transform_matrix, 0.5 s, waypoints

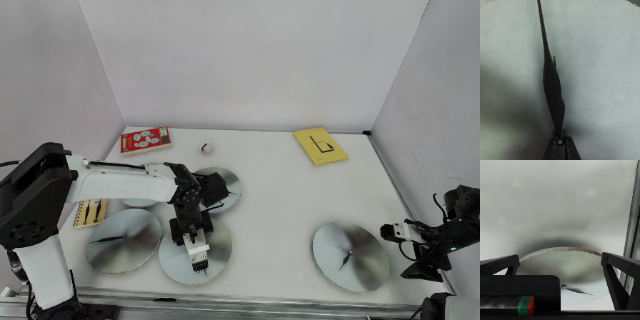R 172 -406 65, 7 34 -94, -97 23 1, 96. L 194 147 48, -2 0 -100, -37 93 1, 9. Camera -148 9 691, 73 3 -69, 5 -100 1
right matrix: -0.221 -0.972 0.074 0.172 -0.913 0.233 0.336 -0.406 -0.344 0.006 -0.939 0.065; gripper: 0.096
left matrix: -0.928 -0.372 -0.017 0.194 -0.372 0.928 0.003 0.147 0.015 0.009 -1.000 0.048; gripper: 0.009

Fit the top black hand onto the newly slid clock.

right matrix: -0.215 -0.974 0.076 0.173 -0.914 0.228 0.336 -0.404 -0.345 0.003 -0.939 0.047
left matrix: -0.928 -0.373 -0.018 0.194 -0.373 0.928 0.002 0.146 0.015 0.009 -1.000 0.053; gripper: 0.038
